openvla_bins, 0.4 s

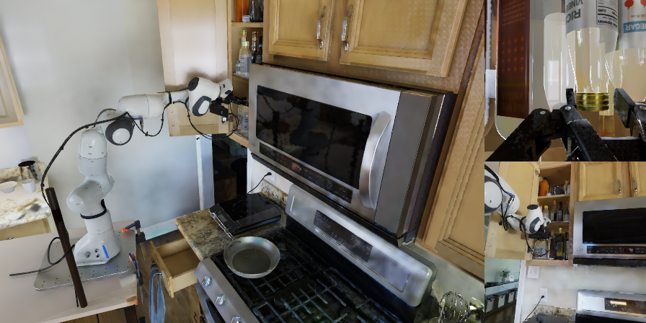R 13 -310 1661, 69 13 71, -65 -31 69, 44. Camera 1078, 0 -91 -41

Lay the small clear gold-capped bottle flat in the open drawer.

132 129 131 128 128 128 128
